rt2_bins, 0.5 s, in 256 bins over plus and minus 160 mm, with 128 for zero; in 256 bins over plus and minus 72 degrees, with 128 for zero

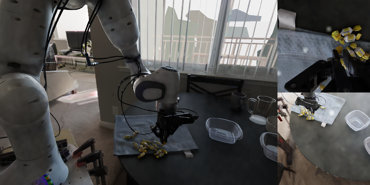R 478 -88 63, 2 1 -100, -95 32 -2, 15. Camera 55 -508 557, 51 76 -40, 83 -55 0

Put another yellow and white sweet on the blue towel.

0 139 204 121 128 128 109 254
